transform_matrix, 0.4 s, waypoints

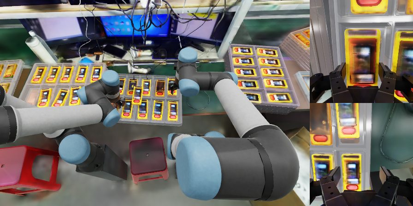R 315 -187 142, 0 0 -100, -9 -100 0, 68. L 291 199 49, 1 17 -98, -9 -98 -18, 55. Camera -171 -40 925, 48 -1 -88, -3 -100 0
right matrix: 0.996 -0.089 -0.001 0.315 -0.089 -0.996 -0.004 -0.187 -0.001 0.004 -1.000 0.142; gripper: 0.068
left matrix: 0.996 -0.088 0.014 0.291 -0.089 -0.981 0.175 0.199 -0.001 -0.175 -0.985 0.049; gripper: 0.055

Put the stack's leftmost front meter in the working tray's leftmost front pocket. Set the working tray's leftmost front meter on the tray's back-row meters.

right matrix: 0.996 -0.089 -0.001 0.315 -0.089 -0.996 -0.005 -0.187 -0.001 0.005 -1.000 0.142
left matrix: 0.996 -0.089 0.015 0.291 -0.090 -0.980 0.175 0.199 -0.001 -0.176 -0.984 0.055; gripper: 0.068
